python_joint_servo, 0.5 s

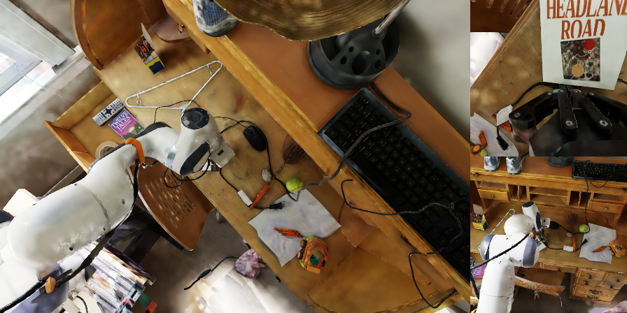R joints -15 48 2 -91 -23 132 58, 640 -205 191, -15 -24 -96, 80 54 -26, 0. Camera 627 -287 1091, 7 5 -100, 58 -81 0
arm.servo_j([-0.267, 0.835, 0.037, -1.580, -0.398, 2.307, 1.005])
arm.gripper.move(0.000)

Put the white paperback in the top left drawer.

arm.servo_j([-0.235, 0.755, 0.016, -1.735, -0.425, 2.373, 1.112])
